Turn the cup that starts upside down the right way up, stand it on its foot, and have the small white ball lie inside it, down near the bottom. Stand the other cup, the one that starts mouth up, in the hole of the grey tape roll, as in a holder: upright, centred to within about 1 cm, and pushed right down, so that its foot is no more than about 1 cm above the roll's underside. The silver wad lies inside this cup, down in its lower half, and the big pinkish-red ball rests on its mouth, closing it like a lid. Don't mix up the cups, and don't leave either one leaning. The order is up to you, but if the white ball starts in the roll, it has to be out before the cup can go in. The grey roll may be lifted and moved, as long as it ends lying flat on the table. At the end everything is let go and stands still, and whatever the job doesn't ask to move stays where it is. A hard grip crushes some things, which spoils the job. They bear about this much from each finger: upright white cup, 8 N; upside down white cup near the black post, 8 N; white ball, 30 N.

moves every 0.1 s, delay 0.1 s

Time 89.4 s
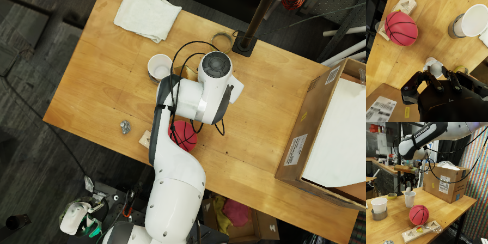C582 R524809313502600502481499598039e485711201

R513497505498498502500
R513497505498498502500
R511497505498498502500
R508496504498498502500
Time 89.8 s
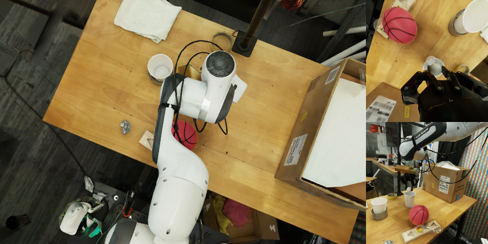C582 R526810314502600502482499598039e486712202

R505495503498497502500
R504494502498497502500
R504494502498497502500
R504494502498497502500
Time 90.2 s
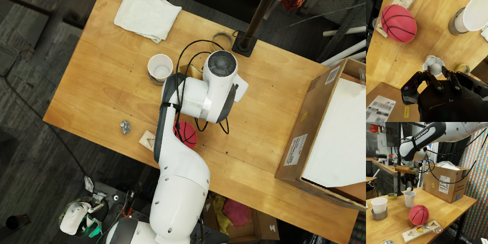C582 R527811314502600501481499598039e487713203

R503494502498498502500
R502496502
R500498502
R498500502
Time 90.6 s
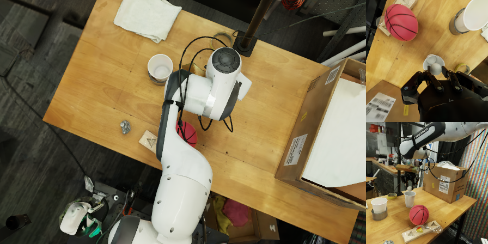C582 R529809314501600500480501598039e487714204

R497501501
R497500500
hold
hold
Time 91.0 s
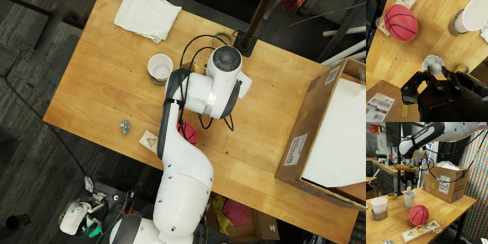C582 R528809315500600499479501598039e488714204

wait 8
R503511498
R507522498
R507532498
R507538500
R506533503
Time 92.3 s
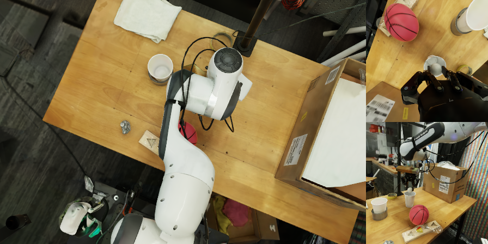C582 R528813313499600498480502598039e489715205

R505530505
R505526505502500498500
R506523505502500498500
R506522504502500497500
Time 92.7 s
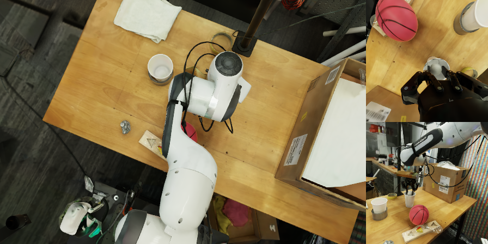C582 R528820313498600498480502598039e490716206

R506517504502500497500
R506516504502499497500
R506515504502499497500
R506516504502499497500
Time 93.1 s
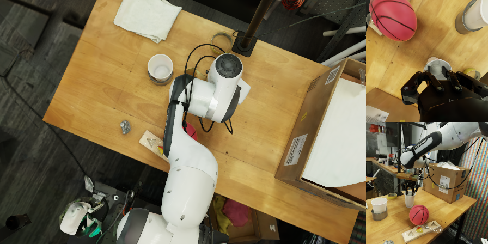C582 R528823313497600498480501598039e491717207

R506517504502500497500
R506517504502500497500
R506514504502499497500
R506512504501499497500
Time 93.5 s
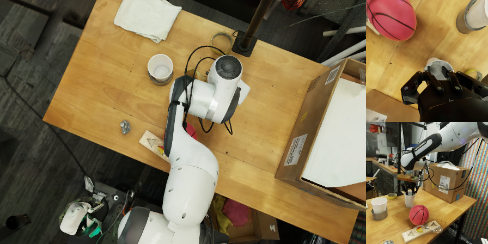C582 R528826313497600498480501598039e492718207

R505509504501499497500
R505508504502499497500
R505507504502499497500
R505507504502499497500
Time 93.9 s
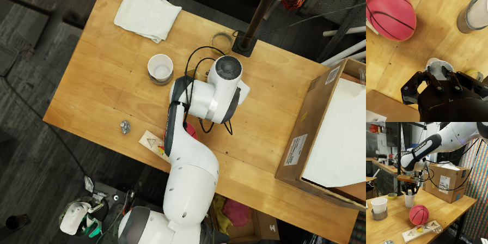C582 R528827313497600499480501598039e492718208

R504507503501500497500
R502506503
R501503502
hold
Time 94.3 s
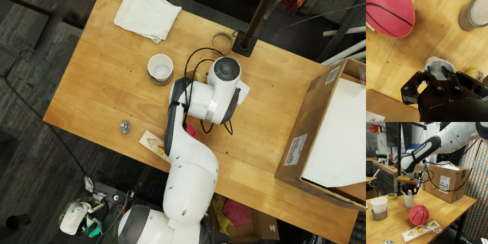C582 R530829314500600500479500598039e492718208

hold
hold
hold
R500500500500500500505
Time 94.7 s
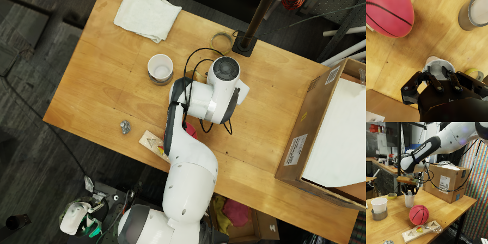C582 R530829314500600500480500598039e491718208

R500500500500500500505
R500500500500500500505
hold
hold
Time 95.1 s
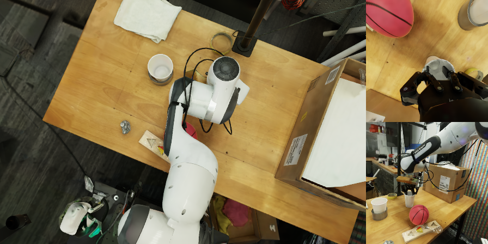C582 R530828315500600500480500598044e491718208

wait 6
R500487500
R500473500
R495453498500498500500
R489434495499496500500
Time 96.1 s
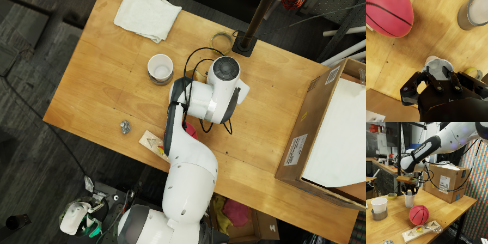C582 R530826315501600501480499598044e490717207

R469430488499488501500
R451434482499481502500
R442451478499477502500
R440468473498476502500
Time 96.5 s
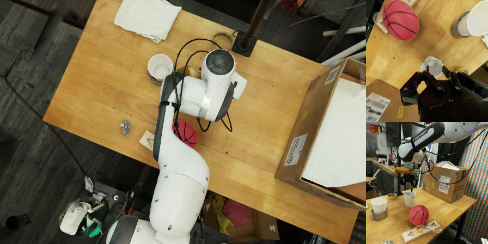C582 R524810315502600501470500595044e486713203

R450482473498479502500
R453489472498479502500
R454492473499478502500
R460492477499480502500
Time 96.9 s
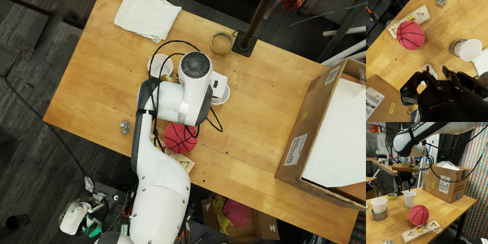C582 R509805310502600500451501587044e478707197

R458492478500479502516
R456492479501478501516
R461492481501480501513
R459492481502479501500
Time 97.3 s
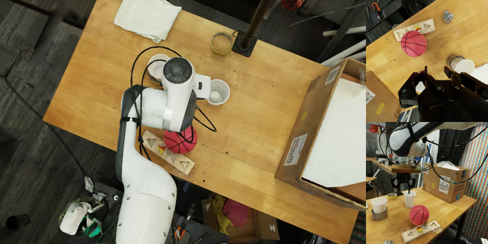C582 R497805305501600498434502575058e474705192

R457492481502478501500
R462493483502481501500
R460493482502480501500
R457493482502478501500
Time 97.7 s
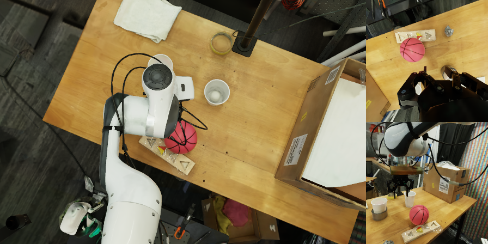C582 R484805300502600498420503560059e468702187

R463494484502480501500
R460495483502479501500
R458496483502478501500
R462497484502480501500
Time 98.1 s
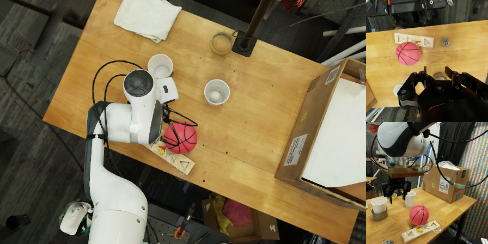C582 R474805296501600498411502545059e464701183

R461501484502481501500
R460506484502480501500
R460509484502480501500
R462517485502482501500
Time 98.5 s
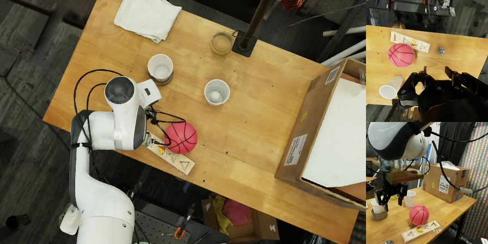C582 R463807292502600498404502527059e461701180

R466522486502485501500
R471524488502487501500
R476521490502489501500
R483519494502492502500
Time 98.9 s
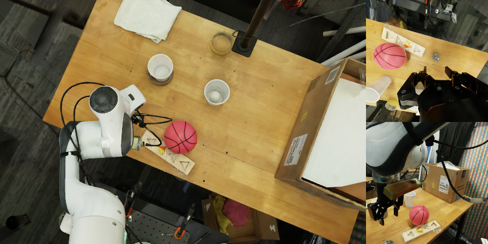C582 R453815288502600498401502513059e459700180

R489517498502494502500
R492516500502496502500
R493514502501496502500
R494511502501496501500
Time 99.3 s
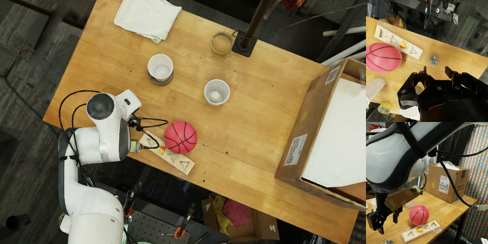C582 R450821286502600499400502509059e459701180

R494509503501496501500
R495508503501497500500
R495508503502497500500
R495508503502497500500
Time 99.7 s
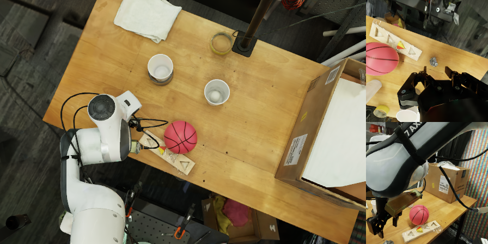C582 R450824286501600499400501508059e460701182

R495505503
R496502503
R497499503
R497497503
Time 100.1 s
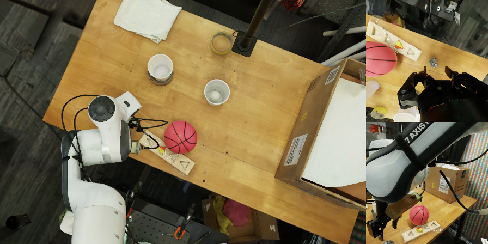C582 R449826286501600499400501507059e461701183

R498497503
R499498502
R501498501
R503498501
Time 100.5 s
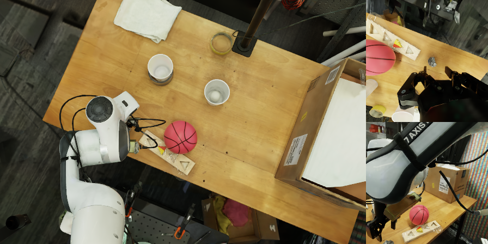C582 R448826287501600500400501506059e460701184

R503498501
R502498500
R501498500
hold
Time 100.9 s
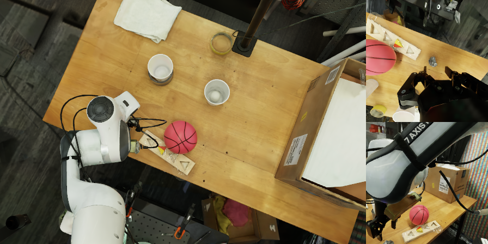C582 R448826287501600500400501506059e460701183

hold
hold
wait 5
R500515498499495501500
R501529496499491501500
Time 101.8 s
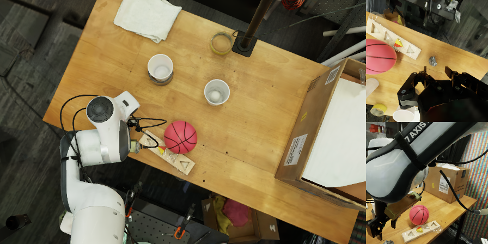C582 R448826287501600501400501504059e461701184

R501539496499490501500
R501546497499491501500
R500543499499494501500
R500538501500496501500
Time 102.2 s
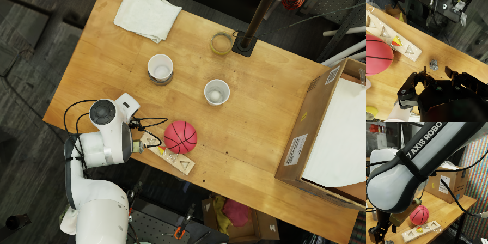C582 R449835285501600499400501495059e463703188

R500527502500498501460
R501517502500500501460
R501511502500501500460
R501507502501501500466
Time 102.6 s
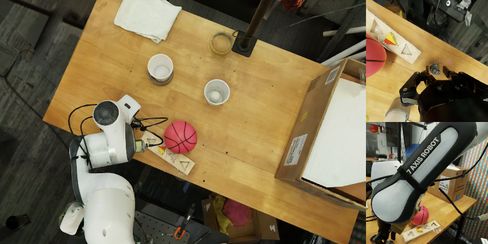C582 R448840285500600499400500493038e465704192

R501506502501501500475
R501506502501501500484
R501506501500501500488
R500506500500501500488
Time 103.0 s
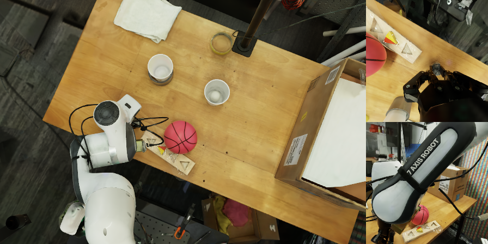C582 R449840286500600500400500493025e465704192

R499506499500501500488
R499506498
R499505498
R499505498
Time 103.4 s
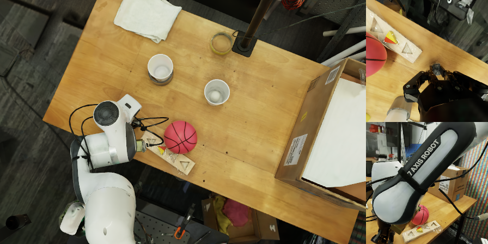C582 R449841286501600500400501494025e465704192

R499505498
R499490498
R499474499
R503455504
R507436510
R512422515
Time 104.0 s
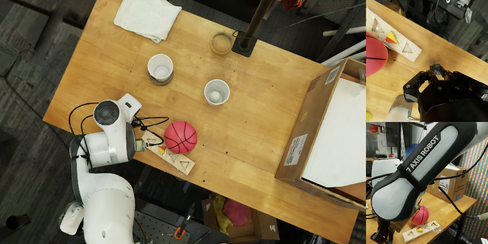C582 R449837287500600501400500495025e464703191

R514416518498500500490
R518420524
R521427530498500501490
R522444534498501502490
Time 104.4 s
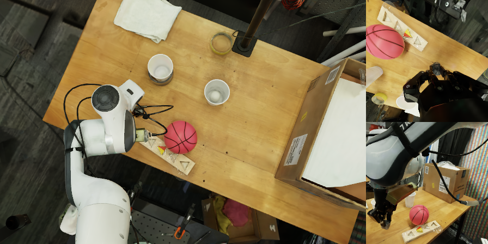C582 R456815296502600502400503497025e463702186

R523460536497501502490
R522473537497500502490
R522484539496500502490
R522489542496500502490
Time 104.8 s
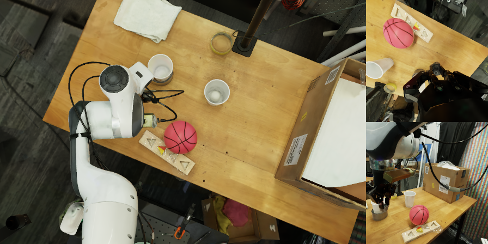C582 R464806306502600503400502500025e466703190

R522491542496501502490
R523493543497502502490
R522494543497502502490
R520494541497502502490
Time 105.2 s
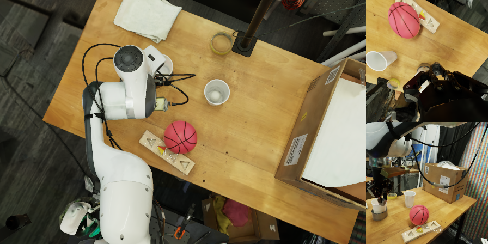C582 R471807317502600502400502501025e471707199

R513492531497501502490
R510494527497501502490
R507494522497501501490
R506494519
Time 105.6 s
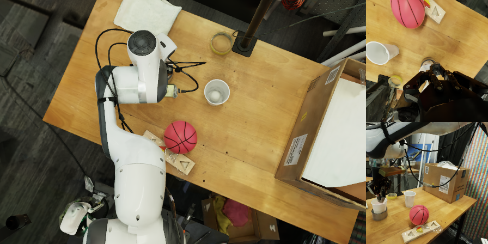C582 R477809326501600502400501503025e476713208

R504493516
R503492513
R503490511
R502489509
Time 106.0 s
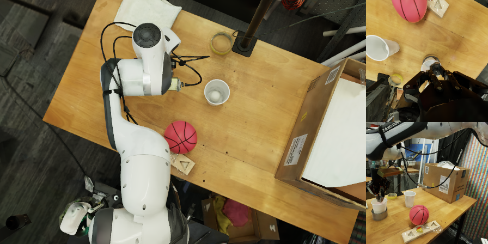C582 R479811332501600501400501504025e477717213

R502489508
R502489508
R501489507498500501490
R500488504
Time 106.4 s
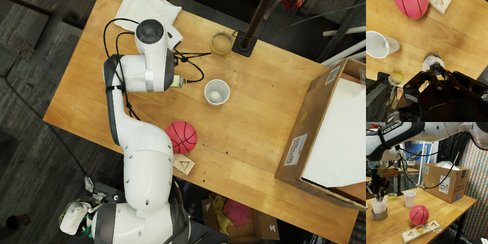C582 R481812334501600501400501504025e478719215

R499487502
R498486500
R497485499
R497485498
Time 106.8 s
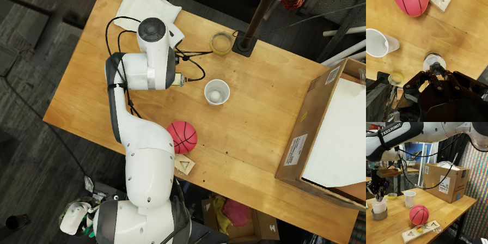C582 R481813335501600501400501505025e479720216

R497485498
R497487498
R498491498
R499496498
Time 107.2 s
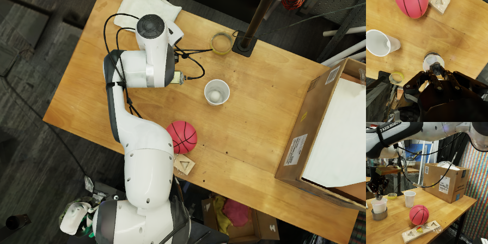C582 R481809335501600500400501504025e478720217

R499499498
R499501498
R499501499
hold
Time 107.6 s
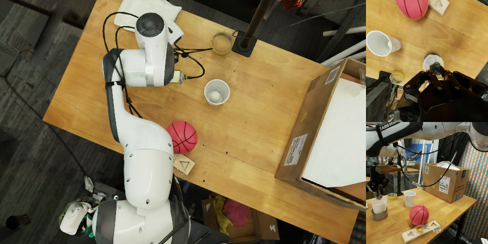C582 R481809335501600499400501504025e478720217

hold
hold
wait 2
R501513502
R502525504
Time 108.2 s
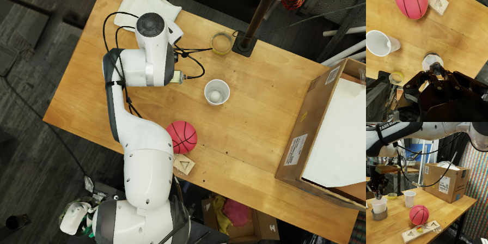C582 R480809335500600499400500504025e478721217

R502535505
R502539506
R502530507
R502525507503500498490
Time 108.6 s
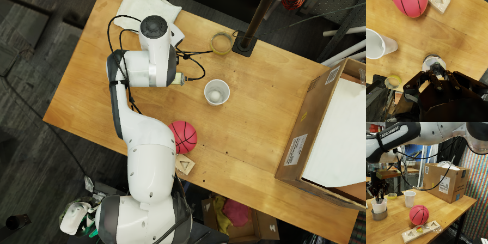C582 R481817335499600497400499504025e479723219

R501520506503500498490
R501517505503500497490
R502516505503500497490
R502512505503500497490
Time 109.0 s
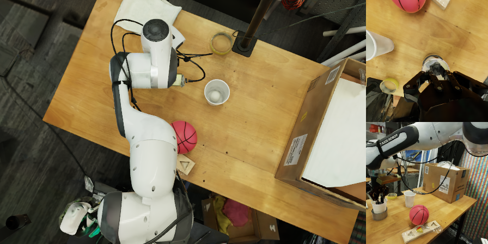C582 R480824335498600497400498504025e480725221

R503511505503500497490
R503510505503500497490
R503511505503500497490
R502512505503500497490
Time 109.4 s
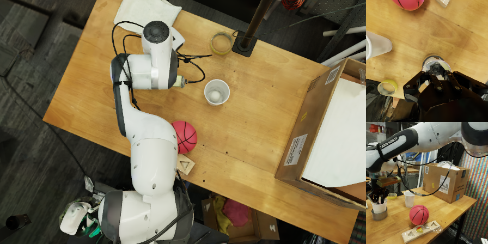C582 R481826335498600497400498505025e480725221

R502512505503500497490
R502509505503500497490
R502506505503500497490
R502503505503500497490
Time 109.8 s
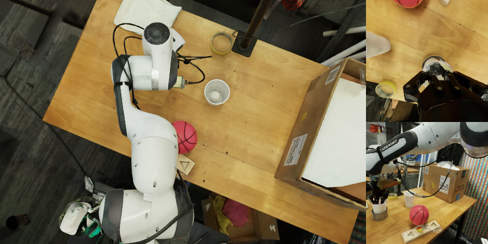C582 R481829335498600497400498505025e480726222

R502503505503500497490
R502503503502500497490
R501503501
R500502500
